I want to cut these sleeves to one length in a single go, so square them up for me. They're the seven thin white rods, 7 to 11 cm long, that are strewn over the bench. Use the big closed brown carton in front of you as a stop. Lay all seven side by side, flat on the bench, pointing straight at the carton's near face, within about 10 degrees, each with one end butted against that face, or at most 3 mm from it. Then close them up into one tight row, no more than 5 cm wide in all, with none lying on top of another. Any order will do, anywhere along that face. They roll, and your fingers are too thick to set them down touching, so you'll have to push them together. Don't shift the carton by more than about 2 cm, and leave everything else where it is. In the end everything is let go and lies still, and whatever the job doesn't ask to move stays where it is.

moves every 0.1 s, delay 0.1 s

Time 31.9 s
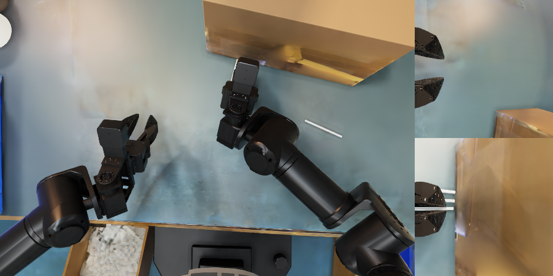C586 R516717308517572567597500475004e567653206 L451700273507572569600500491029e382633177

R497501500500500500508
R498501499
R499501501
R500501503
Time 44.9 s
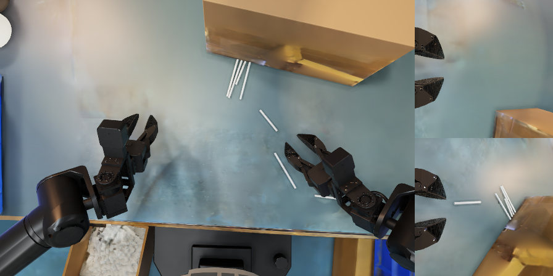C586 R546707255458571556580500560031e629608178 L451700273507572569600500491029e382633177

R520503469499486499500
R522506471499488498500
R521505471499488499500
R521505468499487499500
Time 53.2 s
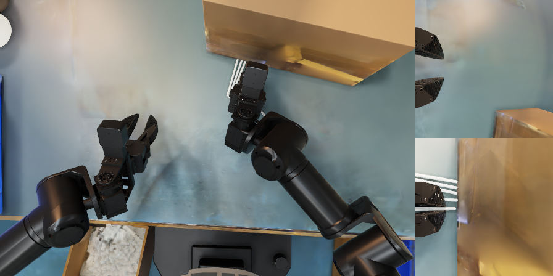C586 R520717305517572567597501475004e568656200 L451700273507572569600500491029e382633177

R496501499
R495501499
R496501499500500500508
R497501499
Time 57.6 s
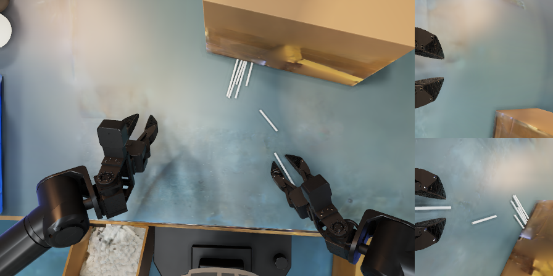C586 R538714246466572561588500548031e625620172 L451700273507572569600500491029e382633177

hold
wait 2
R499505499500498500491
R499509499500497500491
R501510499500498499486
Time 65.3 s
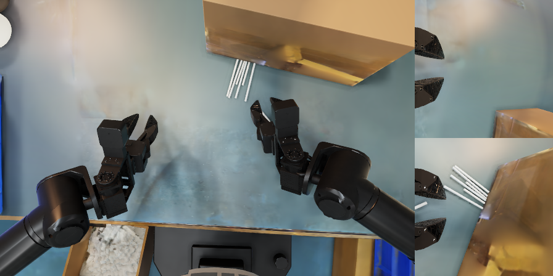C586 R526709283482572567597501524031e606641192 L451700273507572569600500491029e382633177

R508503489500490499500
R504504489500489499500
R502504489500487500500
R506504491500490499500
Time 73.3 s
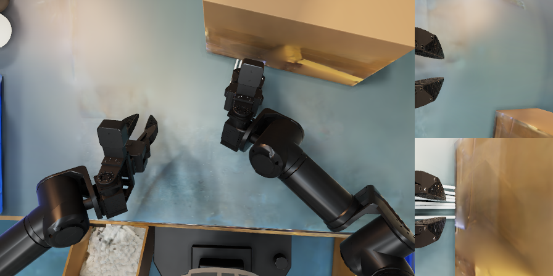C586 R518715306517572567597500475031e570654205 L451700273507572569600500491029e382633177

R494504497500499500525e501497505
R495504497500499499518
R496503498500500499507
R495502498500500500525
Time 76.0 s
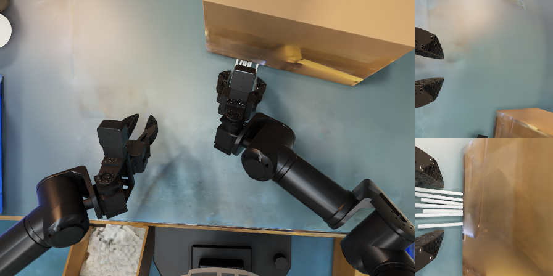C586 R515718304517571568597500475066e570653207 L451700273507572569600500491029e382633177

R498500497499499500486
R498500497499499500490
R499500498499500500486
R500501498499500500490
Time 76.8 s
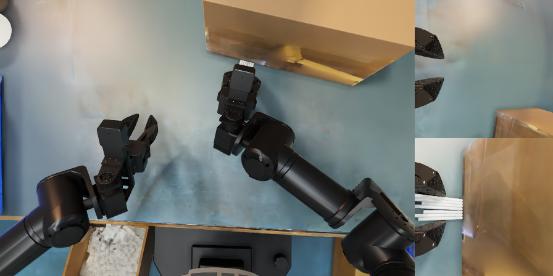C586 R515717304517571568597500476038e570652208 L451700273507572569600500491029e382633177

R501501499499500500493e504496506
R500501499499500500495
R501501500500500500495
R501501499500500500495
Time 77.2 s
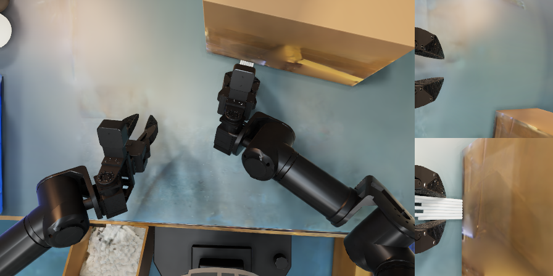C586 R515717304517572568597500476036e571651209 L451700273507572569600500491029e382633177

R501501499499500500505
hold
hold
hold
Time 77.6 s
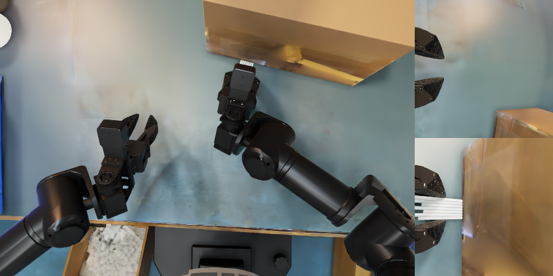C586 R515717304517572568597500476036e571651209 L451700273507572569600500491029e382633177

hold
R500500499500500500514
R500500499500500500509
R500496500500500500512
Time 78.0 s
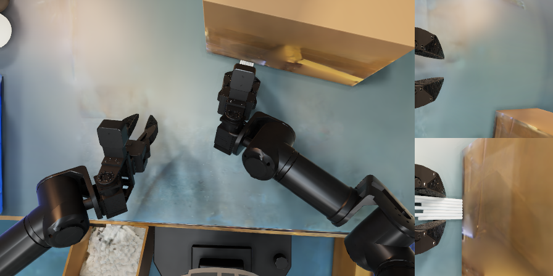C586 R515717304517572567597500476044e571651209 L451700273507572569600500491029e382633177

R500491500500500500507
R499483499500500500513
R497477499501500501510
R495468493502500501515
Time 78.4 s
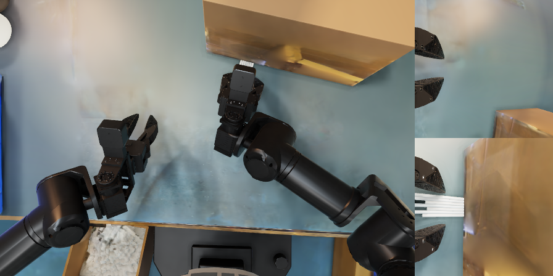C586 R515713302517573567597499476056e573651209 L451700273507572569600500491029e382633177

R495464486501500501511
R493468487501500501515
R495474490501500501510
R496486495501500501507
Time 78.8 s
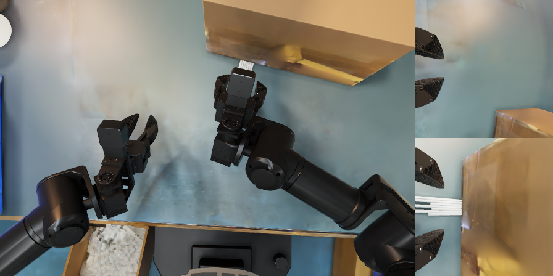C586 R513702297517572567597499476072e575651208 L451700273507572569600500491029e382633177

R498493500e498503496
R500497502
R499497502
R499497502
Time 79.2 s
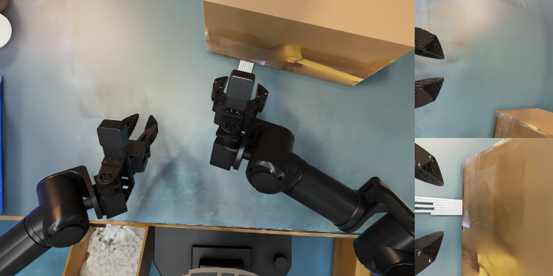C586 R513701296518572567597499475074e575651207 L451700273507572569600500491029e382633177

R498497502
R499497502
R499498501
hold
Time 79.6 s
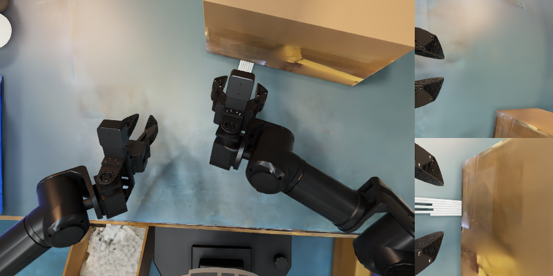C586 R513700297517572567597500475074e575651207 L451700273507572569600500491029e382633177

hold
hold
hold
hold
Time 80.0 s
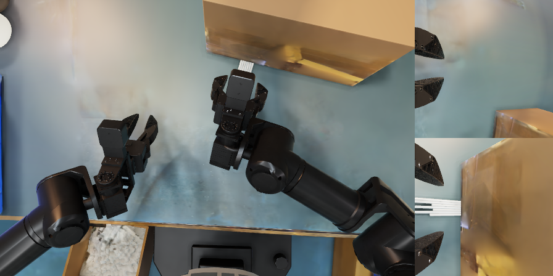C586 R513700297517572568597500475074e575651207 L451700273507572569600500491029e382633177

hold
hold
hold
hold
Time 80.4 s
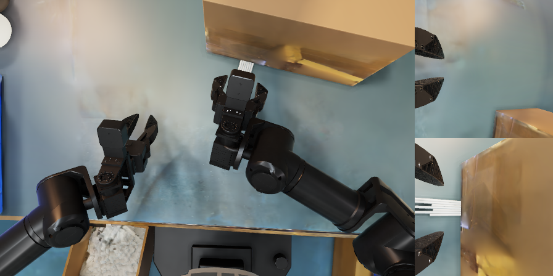C586 R513700297517572568597500475074e575651207 L451700273507572569600500491029e382633177

hold
hold
hold
hold
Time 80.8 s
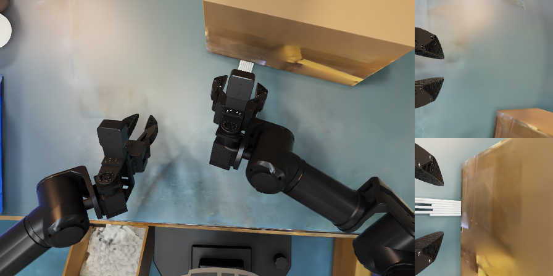C586 R513700297517572568597500475074e575651207 L451700273507572569600500491029e382633177

done
